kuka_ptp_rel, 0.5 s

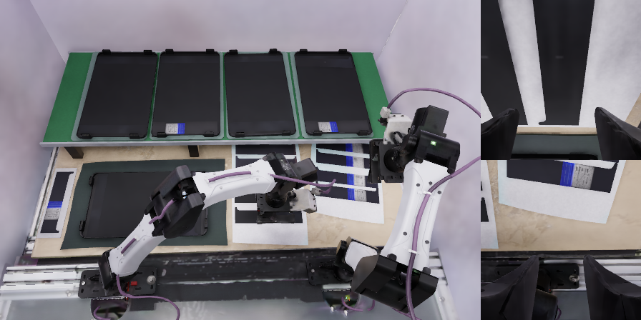R joints -27 61 74 -79 -11 -22, 178 -370 224, 42 -1 -91, -3 -100 0, 40. L joints -68 132 113 -67 -1 24, 174 -92 44, 2 -6 -100, -100 4 -2, 68. Camera -180 19 963, 49 -6 -87, -6 -100 3

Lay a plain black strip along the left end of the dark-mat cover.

R: GRIP(39.7)
L: PTP_REL {A1 -0.05, A2 3.08, A3 -0.07, A4 0.16, A5 -0.09, A6 0.05}
L: GRIP(67.4)
